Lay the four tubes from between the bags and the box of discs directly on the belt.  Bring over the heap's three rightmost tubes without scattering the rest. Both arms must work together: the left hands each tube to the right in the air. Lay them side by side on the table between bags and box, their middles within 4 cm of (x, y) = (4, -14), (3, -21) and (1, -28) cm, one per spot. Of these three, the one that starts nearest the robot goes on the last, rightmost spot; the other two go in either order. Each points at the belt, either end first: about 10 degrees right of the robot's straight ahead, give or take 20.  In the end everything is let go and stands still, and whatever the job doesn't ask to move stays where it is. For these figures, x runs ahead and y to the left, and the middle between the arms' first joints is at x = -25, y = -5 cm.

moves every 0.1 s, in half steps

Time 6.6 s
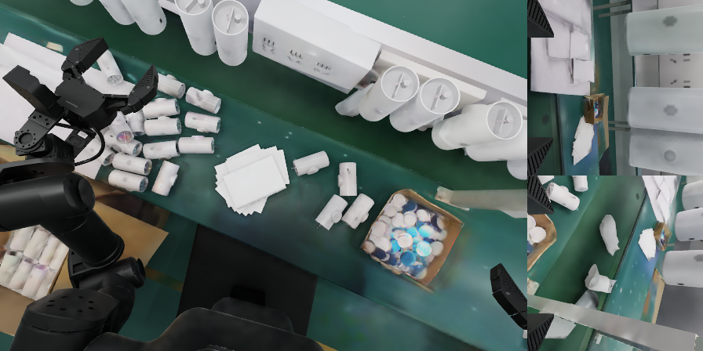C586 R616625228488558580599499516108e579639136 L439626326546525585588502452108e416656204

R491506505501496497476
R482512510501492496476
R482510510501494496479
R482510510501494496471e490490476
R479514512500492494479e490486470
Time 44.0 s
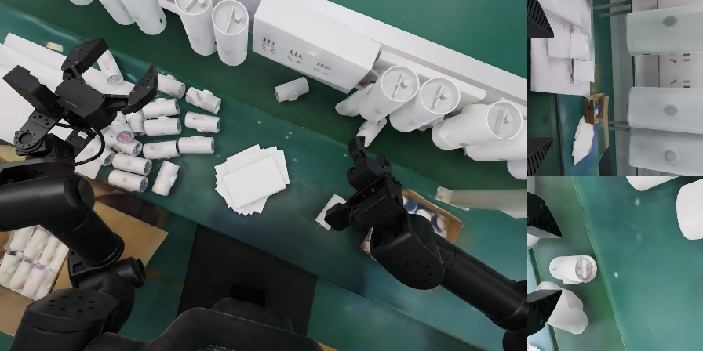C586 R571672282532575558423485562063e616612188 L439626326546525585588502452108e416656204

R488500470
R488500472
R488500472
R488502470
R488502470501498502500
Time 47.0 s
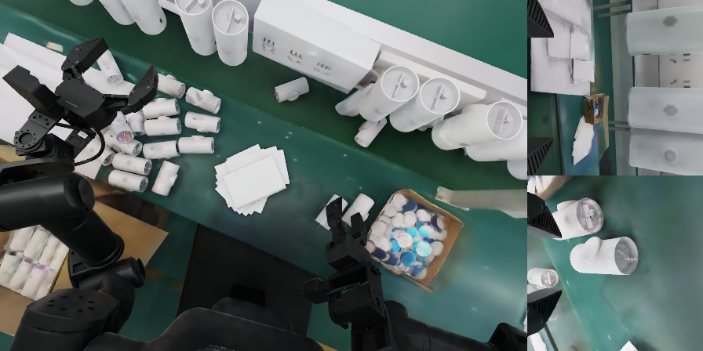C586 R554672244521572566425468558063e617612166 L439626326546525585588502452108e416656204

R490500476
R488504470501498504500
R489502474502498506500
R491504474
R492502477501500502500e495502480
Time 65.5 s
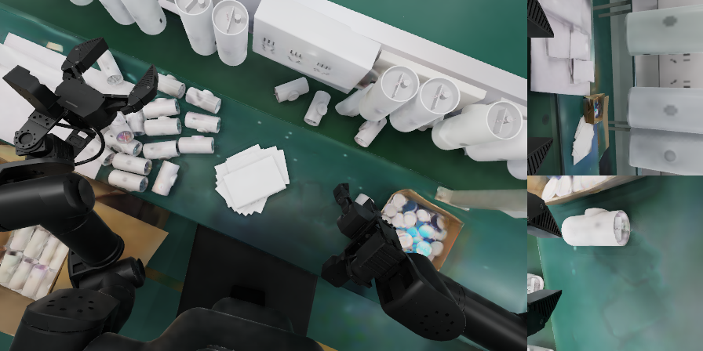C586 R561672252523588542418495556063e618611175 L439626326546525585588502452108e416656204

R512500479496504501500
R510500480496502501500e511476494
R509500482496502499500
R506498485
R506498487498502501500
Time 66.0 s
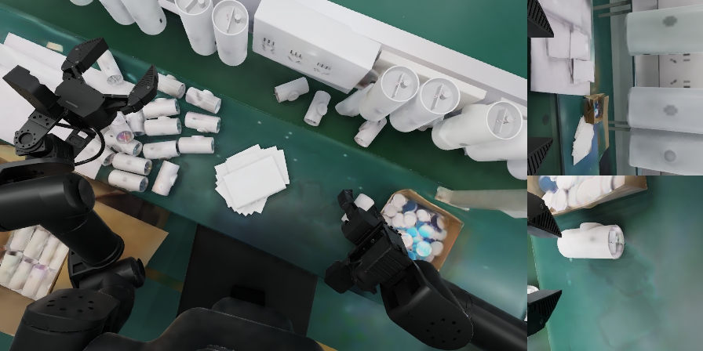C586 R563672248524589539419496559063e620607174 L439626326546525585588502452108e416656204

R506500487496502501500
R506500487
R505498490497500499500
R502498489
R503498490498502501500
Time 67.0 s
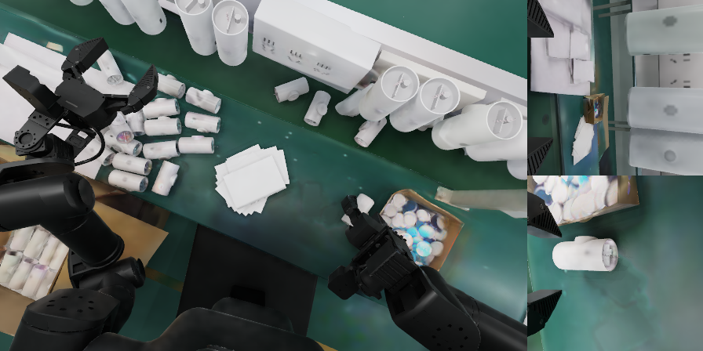C586 R565673244525590535420499560063e621604172 L439626326546525585588502452108e416656204

R501498496e505486502
R503498497e505484502
R503498497498500501500
R502498495
R503498497
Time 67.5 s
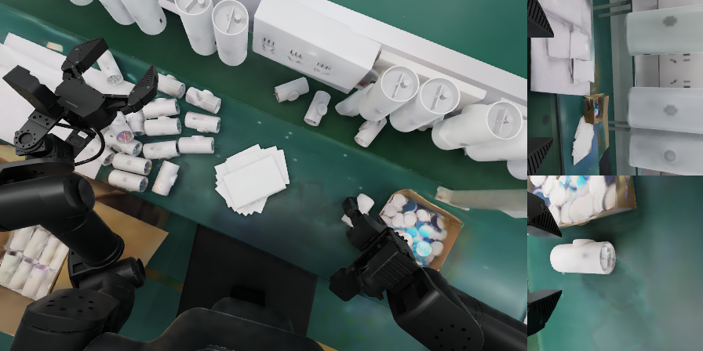C586 R565673243524591534420499561063e622602172 L439626326546525585588502452108e416656204

R503498497
R501498496500502500500
R502498493
R502500493
R500500494
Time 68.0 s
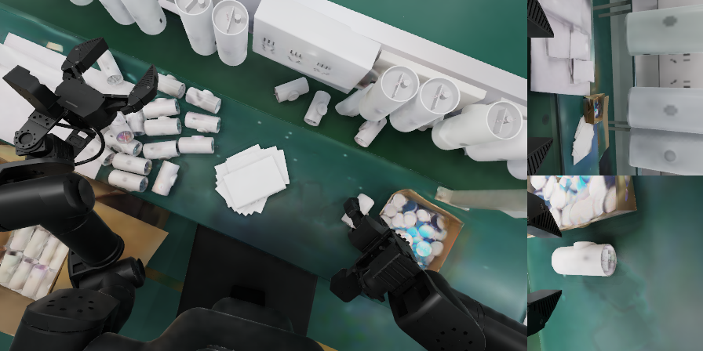C586 R566672242525591534421499561063e622602172 L439626326546525585588502452108e416656204

R499500496
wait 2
R499508498494500494500
R499516498490500489500
R494524506492500490500
R496528506492500490500
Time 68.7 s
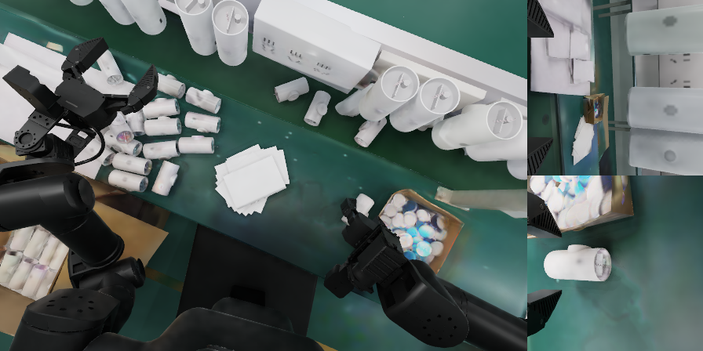C586 R566676241532591528421508561063e619609175 L439626326546525585588502452108e416656204

R497530503490500491500
R499518504494500496500
R502516506
R503522503
R503530497
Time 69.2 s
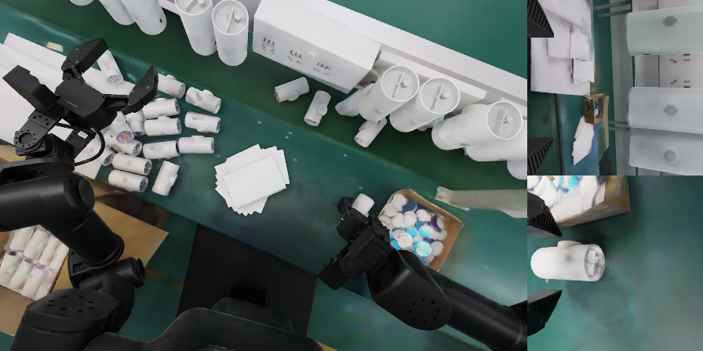C586 R566682242534590525422513561063e617613178 L439626326546525585588502452108e416656204

R501520496
R502520495
R504524499
R504526494
R506522492
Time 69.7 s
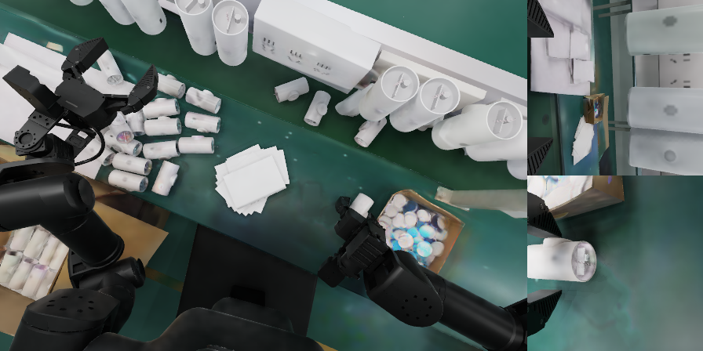C586 R566686242533590527421511561063e617614177 L439626326546525585588502452108e416656204

R506520492
R508516491497500497460e503496508
R509512490497502497460e503494508
R509506495497502497460
R504500501499500498460
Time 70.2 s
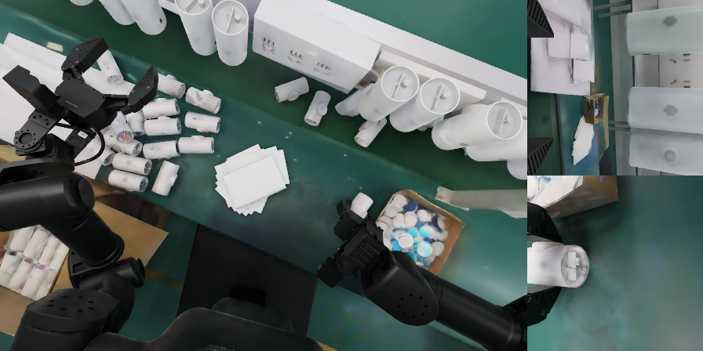C586 R566688241534591525422513561049e617613178 L439626326546525585588502452108e416656204

R504500501499500498460
R504500501500500500460
R504488501
R503474503
R506442523
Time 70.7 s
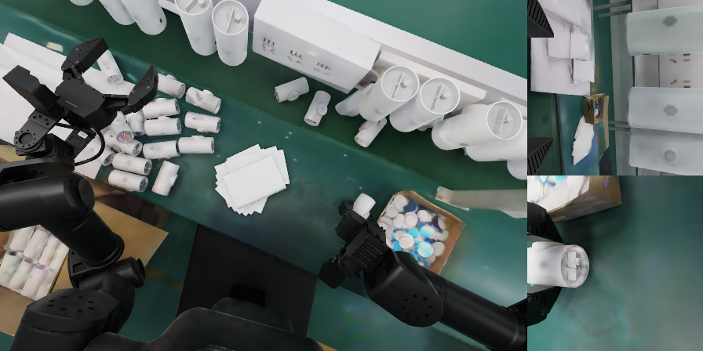C586 R567685241534591523422514561049e617612179 L439626326546525585588502452108e416656204

R507418544
R509424552
R507444546
R505472526
R501488515
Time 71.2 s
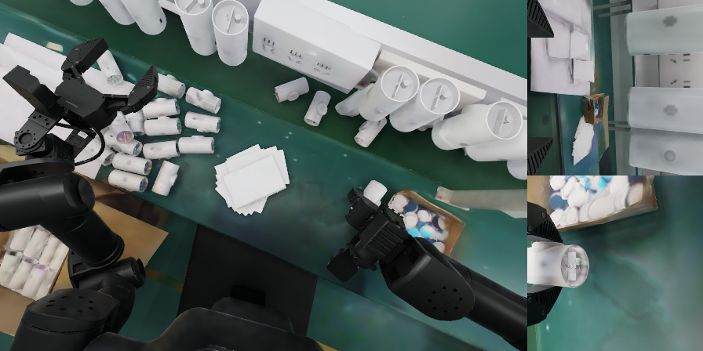C586 R569673249534591525422513561049e619608183 L439626326546525585588502452108e416656204

R499496503
R499498503
hold
R497498503
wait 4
R503500503503504501490 L504508492499502504492
R507502508505506502490 L509516484498504507492
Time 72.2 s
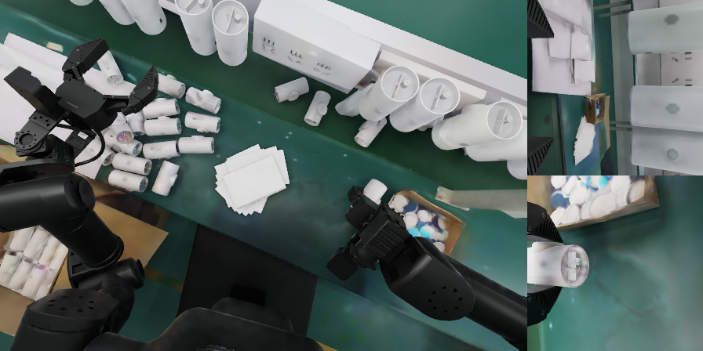C586 R569672250534590526422511562049e619608183 L439627325546526585588503452106e415655203

R506502506503506503490 L511518483498506507493
R508504506503506503490 L511518483498506507488e471490476
R509504508506508504490e508480497 L511520482497506510491e466488474
R511504507506508504490e508480497 L509522478498506511493
R511502509505506502490 L512522479499506509500
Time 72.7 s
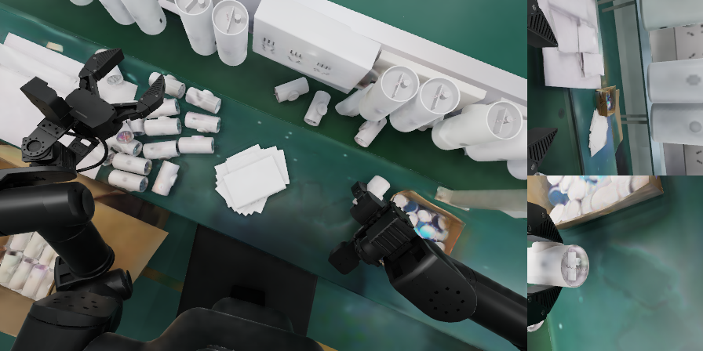C586 R571673252532590528426506567049e620605182 L442632321548531582585508447092e409654198

R510502509505506502490 L512522479497506510500
R509504508506508504490 L512522479497506510500
R511504507506508504490 L512520479497506510500
R508504504 L508514487498504505500e475488483
R508504504503506501490 L508512487500504506492e473486484
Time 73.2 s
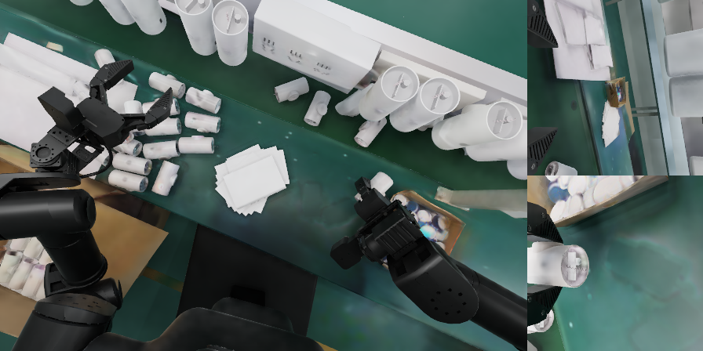C586 R573673255531590531429500571049e621604181 L445636317549536579581513443091e405651193

R507504508504508505490 L507518483499504509492
R507504508504508505490e504486499 L510522480497506510493
R511504507505508502490e506486498 L514522480497506510500
R511502509506508504490 L514522480497506510500
R511504509506508504490 L514520478499506509500
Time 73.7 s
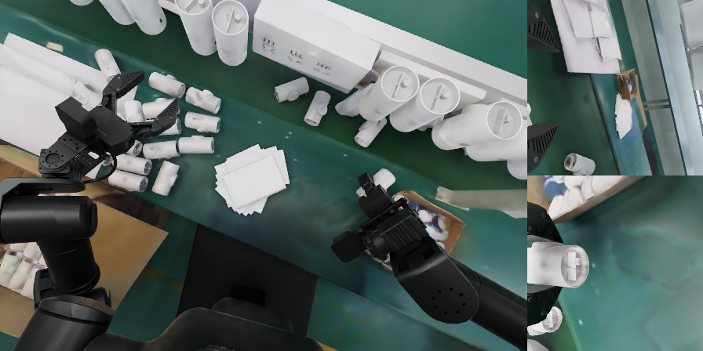C586 R574674258529590533435494575049e621602180 L447641312550541576578518440083e401649189

R511504509505508502490 L512520479499506509500
R508504506503506503490 L511518482496506508500
R508504506504506505490 L511518483498506507492
R511504509506508504490 L511520482499506509492
R511506509506508504490 L512522479497506510494
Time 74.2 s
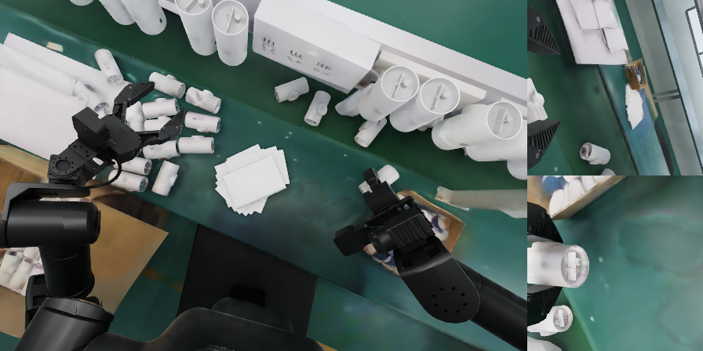C586 R576674260528589536440487579049e621602179 L449646308550546573573522436077e397646186

R511506507506508504490 L512520479497506510500
R511504507505508502490 L512520479497506510500
R511504507505508502490 L512522479497506510500
R510506509506508504490 L514522478499506509500
R508506506504508505490 L511518482498506507500
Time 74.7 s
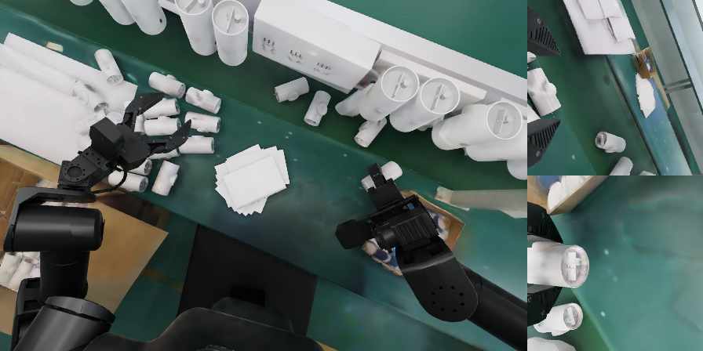C586 R578675263527588539446481582049e622602178 L452651303550551570568527432076e394643183

R510504505503508503490 L511518482498506507491
R509504508505508502490 L511518482499506509491
R510504509506508504490 L514522478497506510493
R507506508504508507490 L514520478497506510500
R510504509506508504490 L514522478497506510500
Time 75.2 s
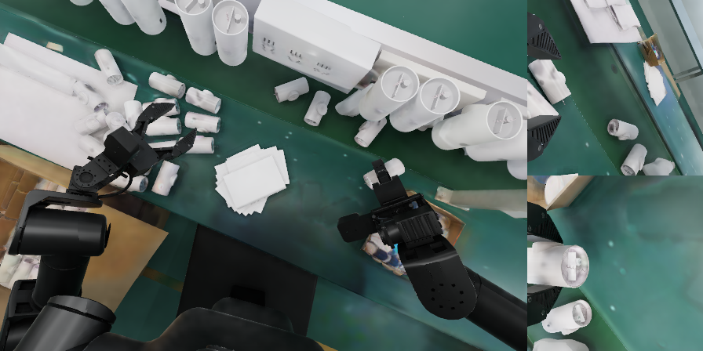C586 R580675266526587542452474584049e621602178 L455656298549557567562531428068e390640182

R511504509505508502490 L512522479497506510500
R509506508506508504490 L512522479496506508500
R506506506504506505490 L511518482498506507500
R509506508503506503490 L511518482499506509500
R513504514505506502490 L512518479497506510500
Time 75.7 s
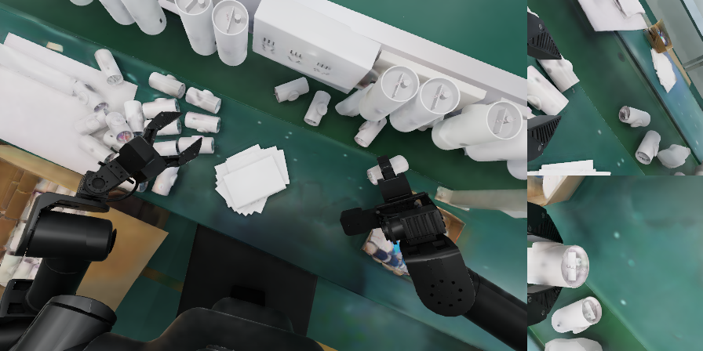C586 R583676269526586544458469585049e621603177 L457661294547562563556534425068e386637182

R514506516506506504490 L513520476495508510500
R514506516506508504490 L512520479498508511500
R516506516506508504490 L512522479498508511500
R513506514504508505490 L513522476495508510500
R511504507501506502490 L508514487498504507500
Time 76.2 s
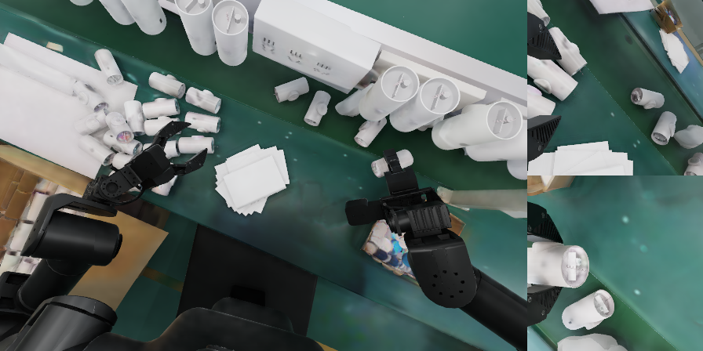C586 R586677273526585546465464586049e621603177 L460666289545568558548536420068e382634186

R509504514 L506506492500504506500
R513506521503500501490 L504506492498506507500
R519504525 L504506494497506510500
R520504523 L504504494497506510500
R521504524500504500490 L506502494499506509500
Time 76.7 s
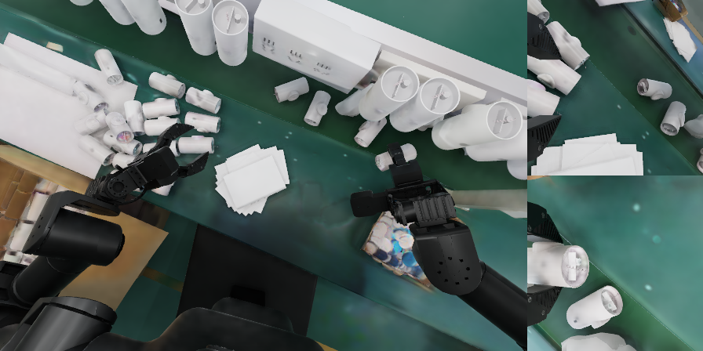C586 R590678278526585547466463586049e621603179 L460668287542572555542538418068e379632191

R517504526 L504504494499506509500
R517504526 L506504494499508509500
R513502519 L503502497498506507500
R512506517 L503502497498504507500
R509514520 L503502497497506510500
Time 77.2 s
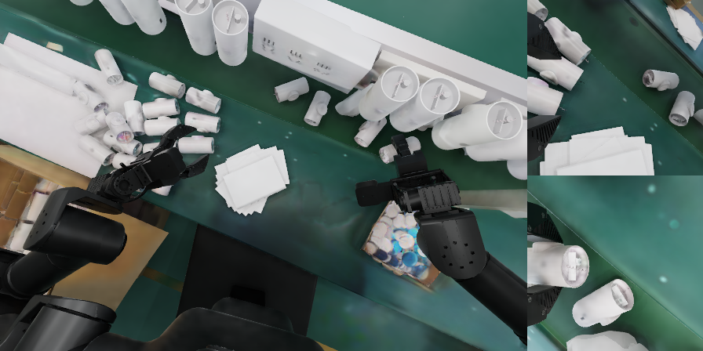C586 R593680283526585546467463587049e620605181 L461669286539576552535539415067e376629199

R512516521 L505502496498508511500
R511514520 L504502499499508511500
R510512516 L505502496499506509500
R509510514 L502502495498506507500
R507510514 L505500496498506507500
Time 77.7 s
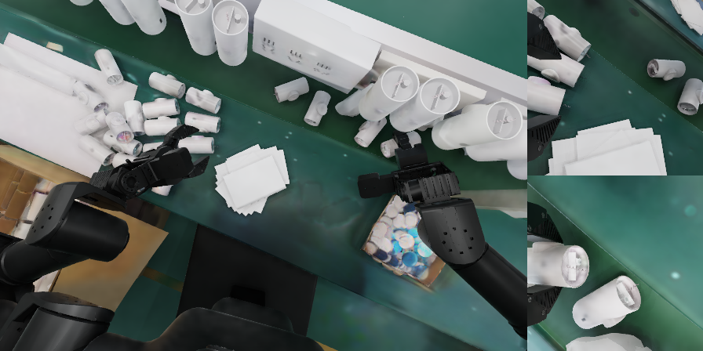C586 R595683287526585546467463587049e619607183 L461670285535580548527541413067e374626208

R506506511 L503502497498504505500
R503508508 L503500497498504505500
R502510506 L501502497498506507500
R502512506 L503502497499506509500
R501514504 L503504497499504509500
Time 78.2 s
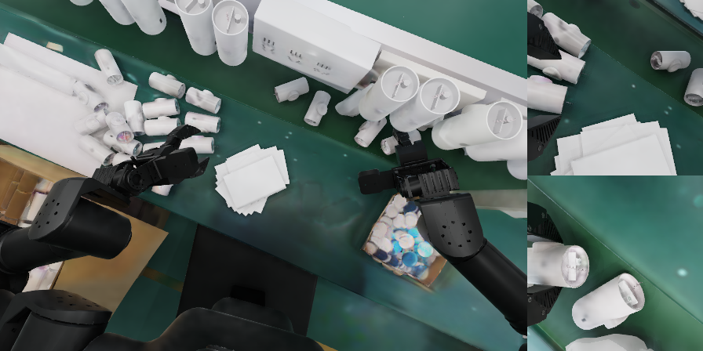C586 R596685289526585547467463587049e619608184 L461670285532583546521541411067e374623215

R499512504 L503502497498506507500
R499510503 L503500497498506505500
R501510502 L501502497499504504500
R501510502 L499502498499502504500
R501510502 L499502498498502505500
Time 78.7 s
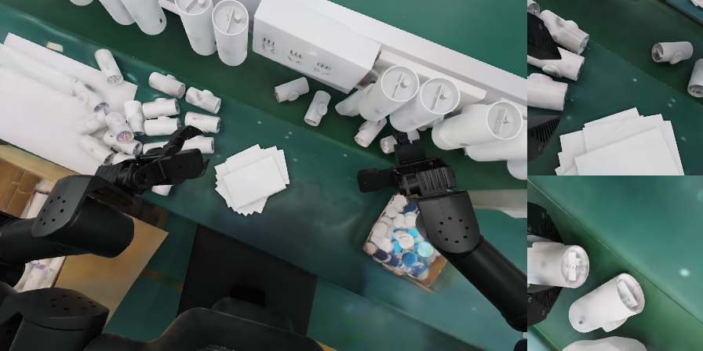C586 R597687290526585547467462587049e618609185 L462671284530585544516540410067e374621220

R499508503 L500500500499502504500
R500508500e496510495 L502502499499502504500
R500506500e496510495
R499508498 L502502499498504507500
R500508500 L499504498497506510500
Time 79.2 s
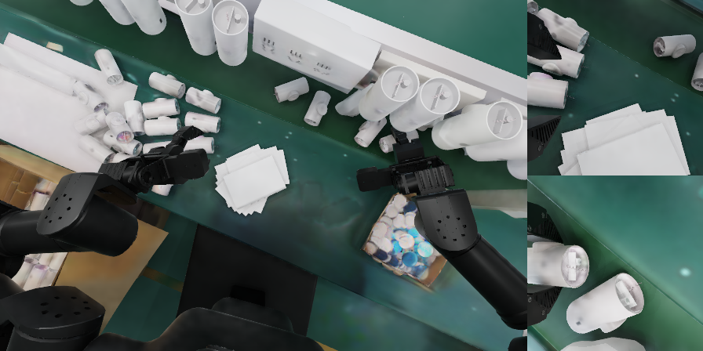C586 R597688291526584547467462586049e617611185 L462671284527587542512540409067e375619226

R500508500 L499502498499508509500
R500508500 L499502498499506509500
R500508500 L501504497498506511500
R500508500 L501504497498506511500
R499508498 L500502500499504509500
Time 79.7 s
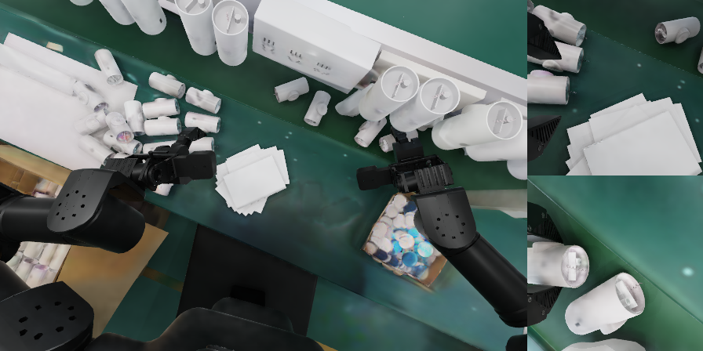C586 R597689292526584547467462586049e617611185 L463672282521590538504539408067e377615234

R499506498503500501516 L500502500498504507500
R499506496501500502516 L500502500499506509500
R500506494498500501514 L498502501499504509500
R501502497499500498507
Le503508497
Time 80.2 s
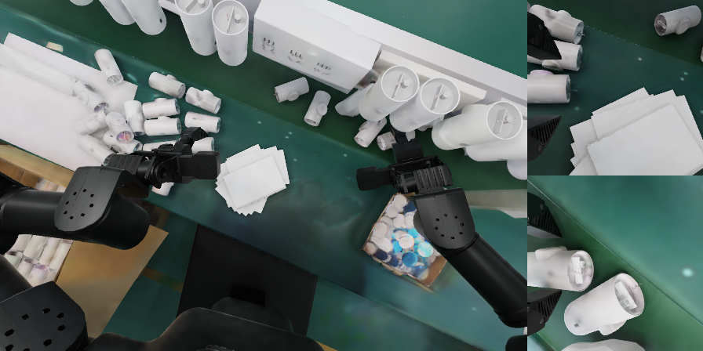C586 R597690292526584547467462586063e617611185 L463672283519591537498538408067e378613238

R499504498 Le502510495
R499504496 L499508492
R499502498 L501502496
hold
L501502496e498494501
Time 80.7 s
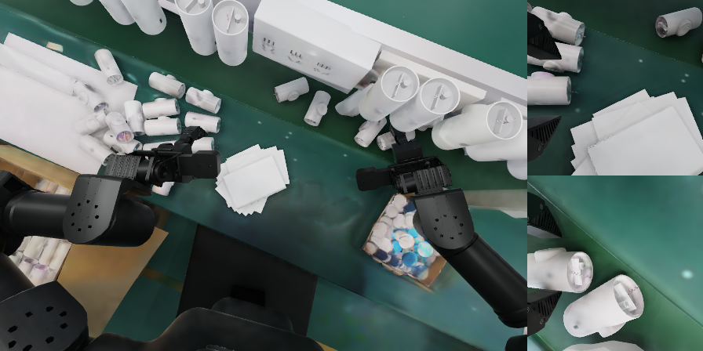C586 R597690291526584547467462586063e617612185 L462672283518591537498538407067e379615237

Le495488504
Le495486504
Le495486504
Le495486504
Le495484504
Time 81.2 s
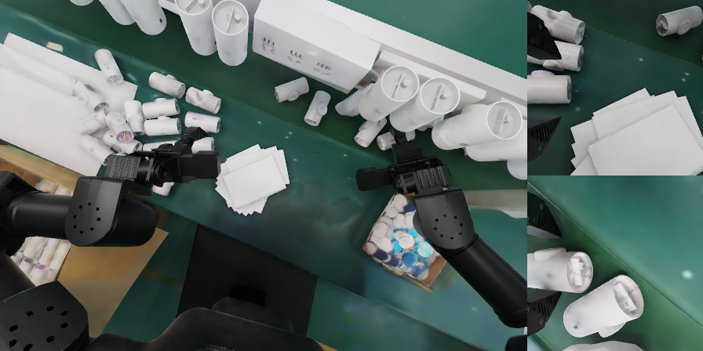C586 R597690291526584547467462586063e617612185 L462672282518591537498538407067e379616237

Le493484504
Le493482504
Le493482504
L503516503
L506534506
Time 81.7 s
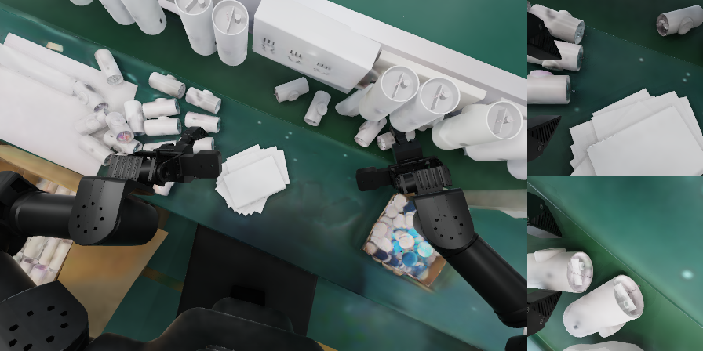C586 R597690291526584547467462586063e617612185 L463674283518591537499538407067e380618236

L507550508
L506556511
L503550514e507534472
L500542513e506530475
L499530509
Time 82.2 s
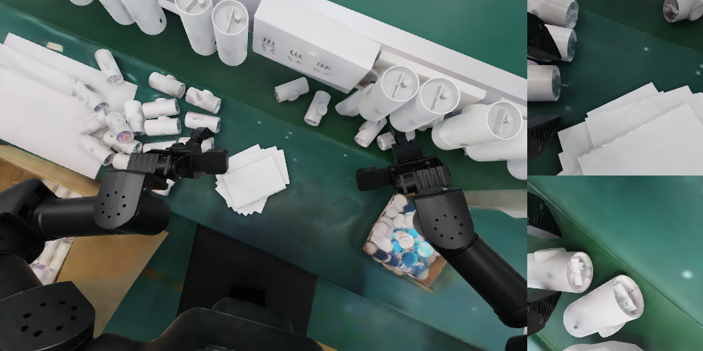C586 R597690291526584547467462586063e617612185 L464686286518591537498537407067e382624232

L498516507
L499504504502500499494
L501500502502500499494
L501498502500500500489
L501498502499500498489
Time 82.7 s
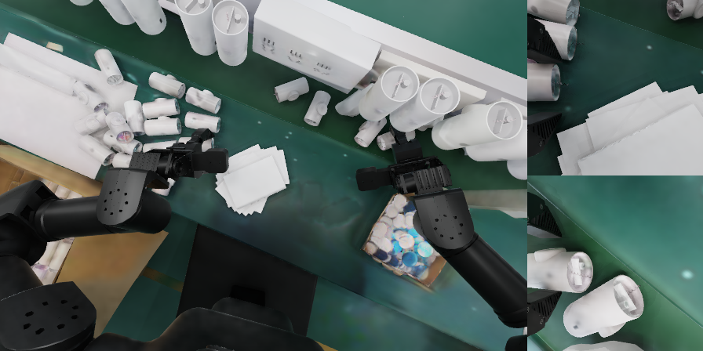C586 R597690291526584547467462586063e617612185 L464688286518591537499537407059e382625231

L501498502499500498489
L501498502500500500489
L501498502500500500489
L500500500500500500489
L500502500500500500489
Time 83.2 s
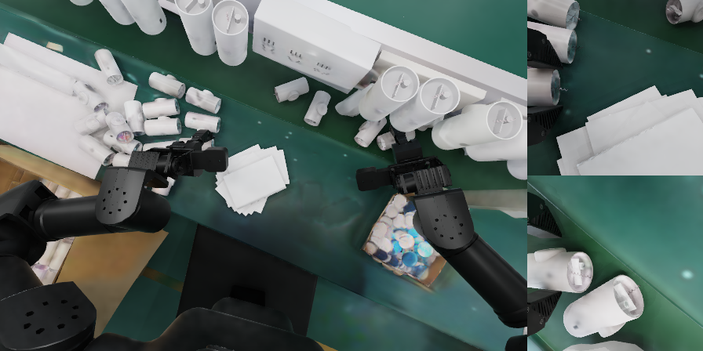C586 R597690291526584547467462586063e617612185 L464687287518591538499538408044e382625231

L501502497500500500489
L501502497500500500494
L501502496498500501494
L511492494498502501494
L521482493500502500504
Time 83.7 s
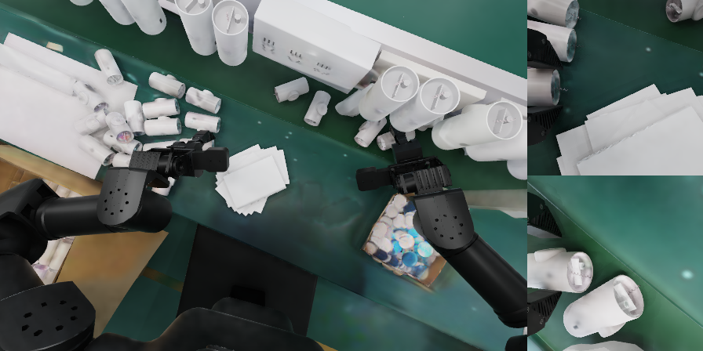C586 R597690291526584547467462586063e617612185 L465687286517592536499537407043e383626233

L539452491
L554426490
L551426493
L539446484e558538520
L524466490e539524514
